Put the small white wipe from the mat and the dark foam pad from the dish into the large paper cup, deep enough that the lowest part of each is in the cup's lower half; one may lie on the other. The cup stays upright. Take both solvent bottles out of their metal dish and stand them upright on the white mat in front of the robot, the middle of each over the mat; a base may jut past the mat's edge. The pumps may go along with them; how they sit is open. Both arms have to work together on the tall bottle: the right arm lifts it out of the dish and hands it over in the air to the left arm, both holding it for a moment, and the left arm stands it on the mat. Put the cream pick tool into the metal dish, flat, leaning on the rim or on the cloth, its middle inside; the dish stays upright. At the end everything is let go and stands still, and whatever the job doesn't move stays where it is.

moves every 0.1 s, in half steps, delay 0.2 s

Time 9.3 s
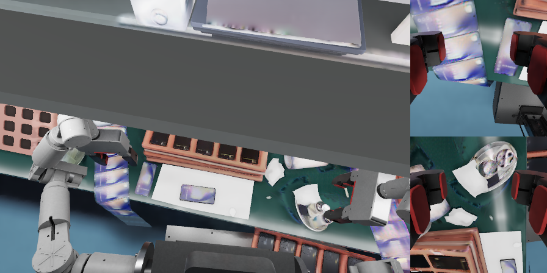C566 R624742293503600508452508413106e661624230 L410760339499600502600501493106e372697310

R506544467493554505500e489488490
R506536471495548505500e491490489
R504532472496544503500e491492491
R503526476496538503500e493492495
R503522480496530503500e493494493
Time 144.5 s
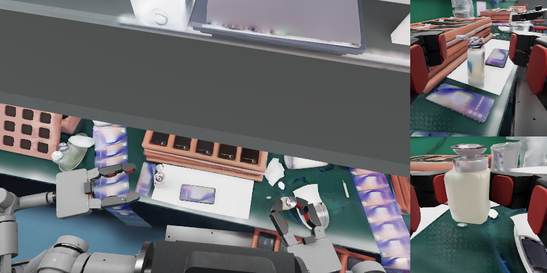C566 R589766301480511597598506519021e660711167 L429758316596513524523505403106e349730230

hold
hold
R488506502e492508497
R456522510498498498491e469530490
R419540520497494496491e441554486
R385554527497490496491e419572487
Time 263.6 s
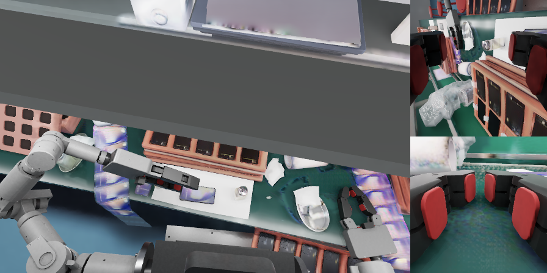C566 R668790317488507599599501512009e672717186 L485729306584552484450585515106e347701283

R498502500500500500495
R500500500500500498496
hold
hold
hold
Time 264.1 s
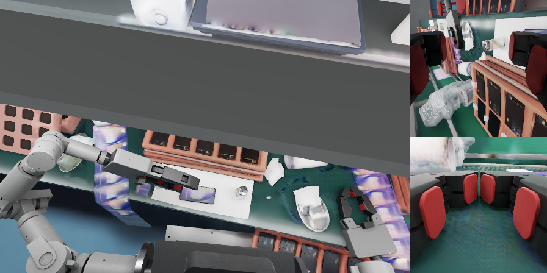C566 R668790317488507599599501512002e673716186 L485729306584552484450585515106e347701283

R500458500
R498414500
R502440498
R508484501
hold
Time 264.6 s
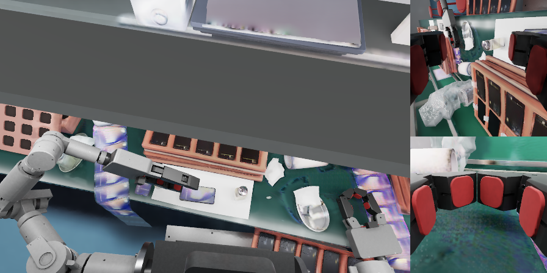C566 R668779317488506599599501512002e676709185 L485729306584552484450585515106e347701283

hold
hold
R500496500500498500499e500500502
R504492499501494496499e504492503
R506484497499490492499e509480505
R511476495498486488499e515464506
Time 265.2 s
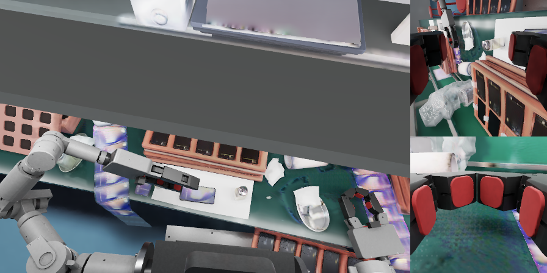C566 R668780316487508599599500513002e677705186 L485729306584552484450585515106e347701283

R511472495496482483499e519454511
R511472491493476479499e522442517
R509472491489472476499e523434523
R507478491485468474499e522426531
R508486489479466473499e523422541
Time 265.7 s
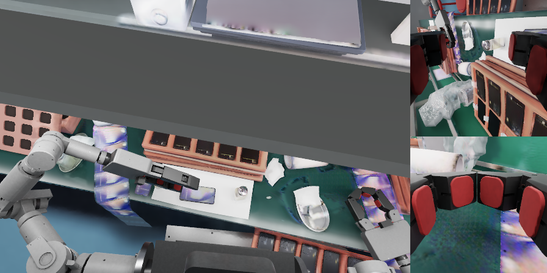C566 R672773315471516594594485531002e681693190 L485729306584552484450585515106e347701283

R510490489476464471499e519418551
R513496490474464468499e512422560
R517504492470462468499e510422576
R522520489462464467499e506424590
R525520493460466464499e501426597
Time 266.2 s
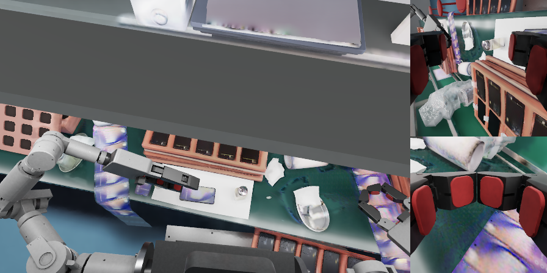C566 R675771312451546574572474564002e686673204 L485729306584552484450585515106e347701283

R533516506461468463499e494436606
R536518515461470463499e487450613
R535518525463472463499e478460622
R533516537467476463499e470468623
R524516548469480464499e462480620
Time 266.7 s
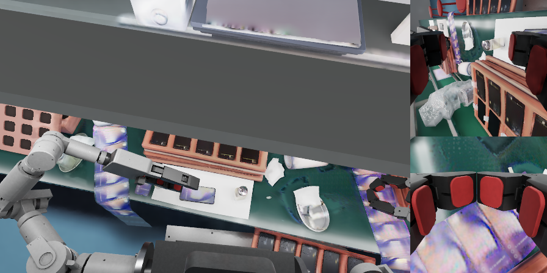C566 R684775315457582538543482588002e683658231 L485729306584552484450585515106e347701283

R512516558470484466499e456492617
R504514561476486469499e451502611
R492518563480488471499e448508602
R481520566483490474499e445516594
R472522561487492478499e447522582
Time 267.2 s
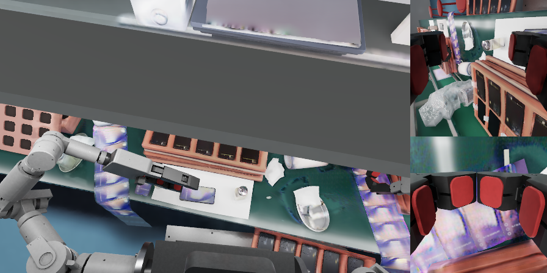C566 R686779330480597512527494596002e673656260 L485729306584552484450585515106e347701283

R469522554488494480499e448524572
R463522548490496483499e452524560
R467522538494498487499e459522547
R468518532495498491499e467518536
R477514521497498494499e475514525
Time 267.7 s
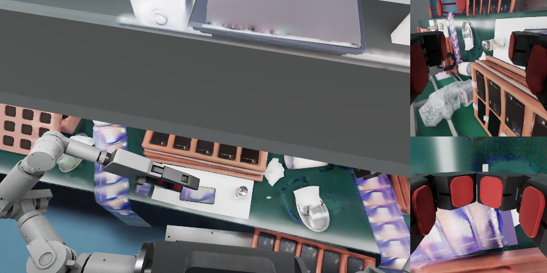C566 R677784345496600502521499598002e661660278 L485729306584552484450585515106e347701283

R484508512e489504511
R493502505e496502503
hold
hold
hold
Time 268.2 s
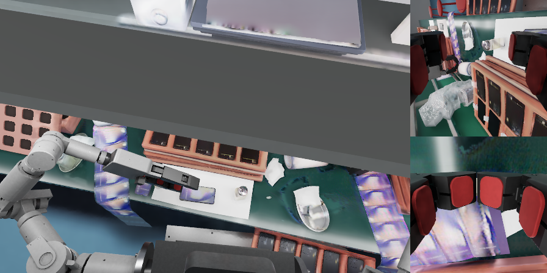C566 R674786347499600500520500598002e656663283 L485729306584552484450585515106e347701283

hold
R498504502
R498504502
R498504502
R498504500
R498504500
R498504500
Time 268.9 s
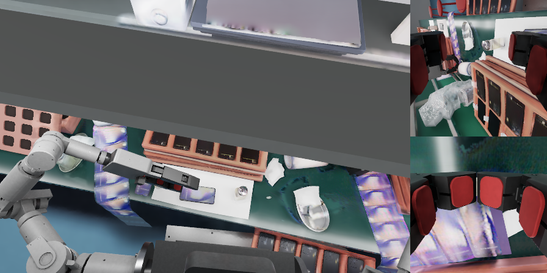C566 R674787347499600500521500598002e656663283 L485729306584552484450585515106e347701283

R498504502
R498506502
R498506500
hold
R500502500
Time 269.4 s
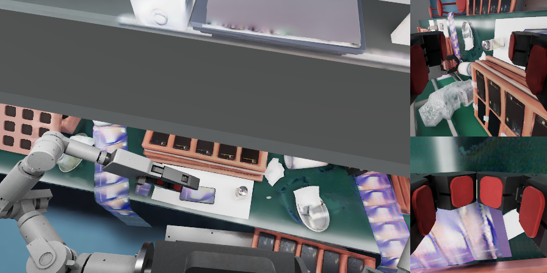C566 R674788347499600500521500598002e656664283 L485729306584552484450585515106e347701283

R500504500
R500504502
R500504502
R500506500
R500506498
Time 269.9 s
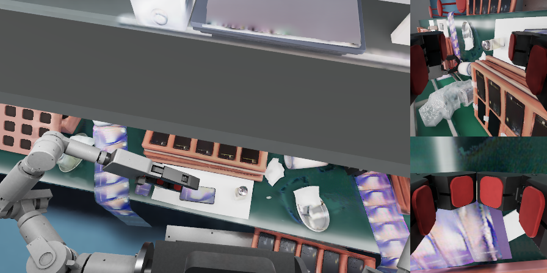C566 R674789347499600500521500598002e656664283 L485729306584552484450585515106e347701283

R500504500
R500504502
hold
R500504500
R500504500
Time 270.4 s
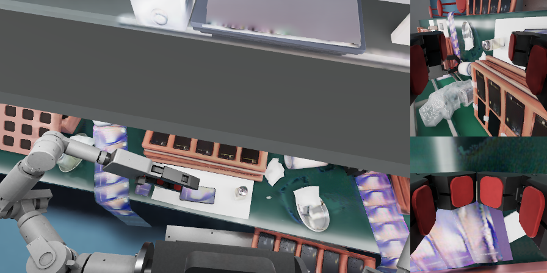C566 R674790347499600500521500598002e656665283 L485729306584552484450585515106e347701283

R500504500
R500506500
R500506500
R500504500
hold
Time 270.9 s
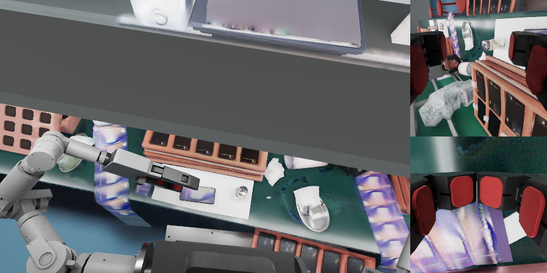C566 R674791347499600500521500598002e656665283 L485729306584552484450585515106e347701283

R500504500
R500504500
R500506500
R500506500
hold
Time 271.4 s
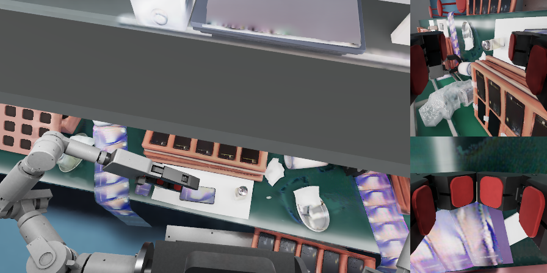C566 R674792347499600500521500598002e656666283 L485729306584552484450585515106e347701283

R500502500
R500504500
R498506500
hold
R500504500
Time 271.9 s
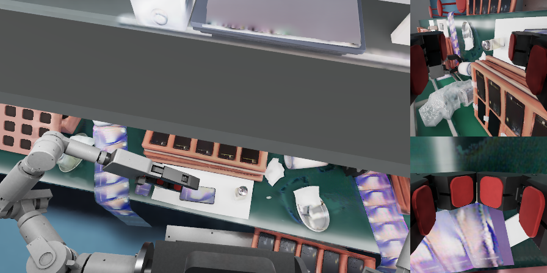C566 R673793347499600500521500598002e656666283 L485729306584552484450585515106e347701283

R500504500
R500506500
hold
hold
R500504500
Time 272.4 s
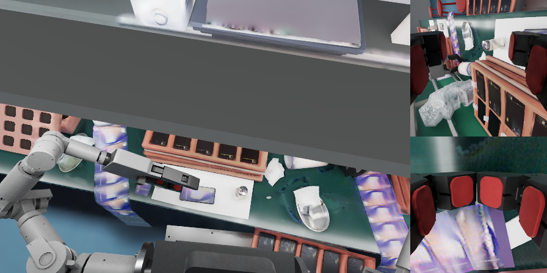C566 R673794347499600500520500598002e656667283 L485729306584552484450585515106e347701283

R500506500
hold
R500502500
R502504500
R500506500
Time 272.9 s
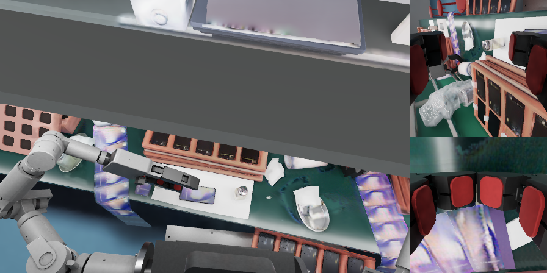C566 R673795347499600500521500598002e656667284 L485729306584552484450585515106e347701283

R500506500
R500504500
R500504500
R500506500
R500506500
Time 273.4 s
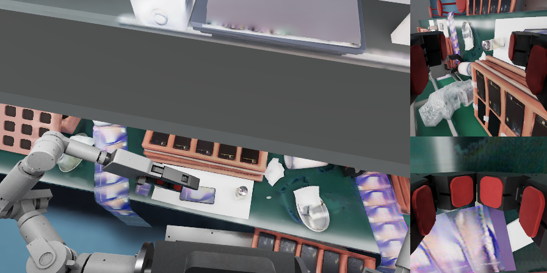C566 R674796347499600500521500598002e656668284 L485729306584552484450585515106e347701283

R500504500
hold
hold
hold
R500498500
R500496500
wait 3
R498500500
R496500499
R492500501
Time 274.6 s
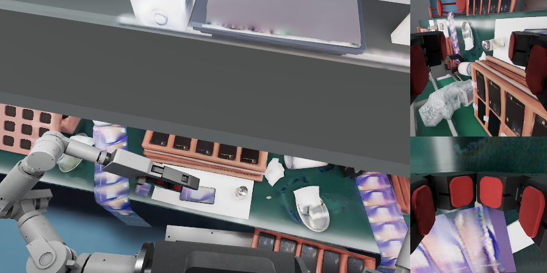C566 R674797347500600500520500598002e657668284 L485729306584552484450585515106e347701283

R490500503
R488502502
R488502502
R490500503
R492500501
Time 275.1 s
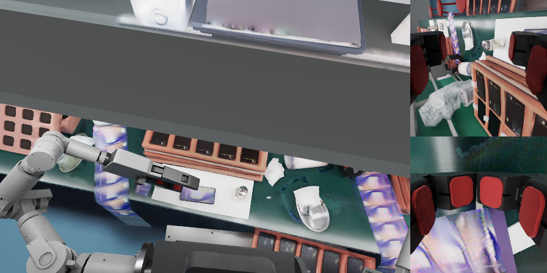C566 R672797347500600500521500598002e657667284 L485729306584552484450585515106e347701283

R494500501
R494502501
R494502501
R494500501
R492500503
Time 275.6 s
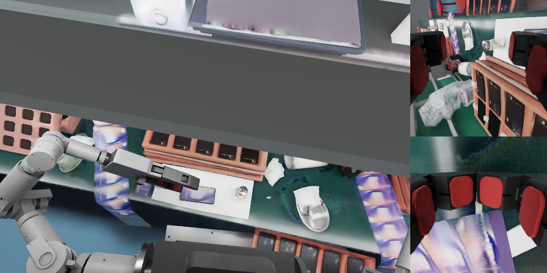C566 R671797348500600500521500598002e656667284 L485729306584552484450585515106e347701283

R494500501
R494500501
R494502501
R496502501
R494500503
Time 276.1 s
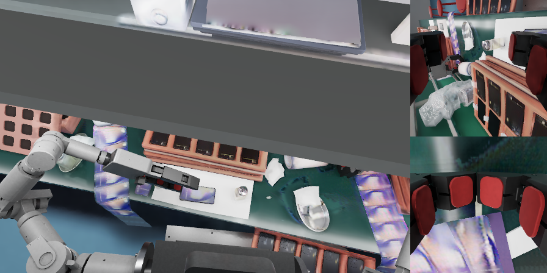C566 R670797348500600500521500598002e656666284 L485729306584552484450585515106e347701283

R492500501
R492500501
R490500501
R492500501
R492500503
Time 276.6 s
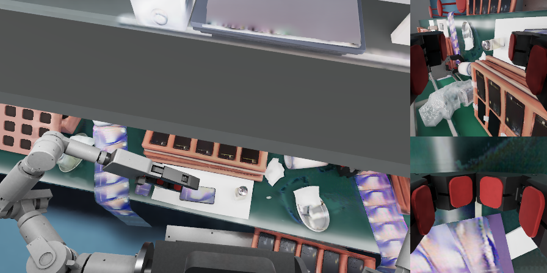C566 R668797348500600500521500598002e656666284 L485729306584552484450585515106e347701283

R496500501
hold
hold
hold
hold
R500500500
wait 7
R504490503
R508480503
R514484500
